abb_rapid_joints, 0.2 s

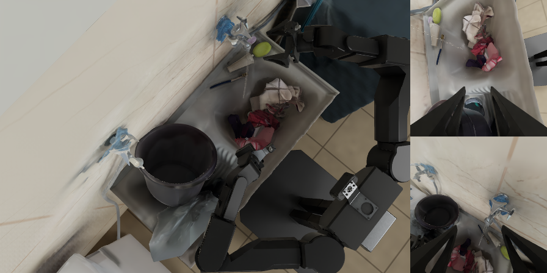R joints -113 42 77 -85 -98 -14 58, 562 -167 698, 75 48 -46, 54 -84 1, 82. L joints 89 -43 -85 112 70 -30 -57, 389 62 378, 22 -49 -84, -92 17 -34, 46. Camera 414 296 1615, 12 -13 -99, -75 -66 -1
T_ROB_R: MoveAbsJ [-112.8,42.3,76.5,-85.3,-98.0,-13.7,57.8], vmax, fine, tool0;
T_ROB_R: g_MoveTo 82.0;
T_ROB_L: MoveAbsJ [88.7,-42.9,-85.1,112.0,70.0,-30.3,-56.5], vmax, fine, tool0;
T_ROB_L: g_MoveTo 45.9;

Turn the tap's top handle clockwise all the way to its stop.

T_ROB_R: MoveAbsJ [-113.5,44.2,76.7,-86.6,-97.8,-15.7,58.7], vmax, fine, tool0;
T_ROB_L: g_MoveTo 45.7;
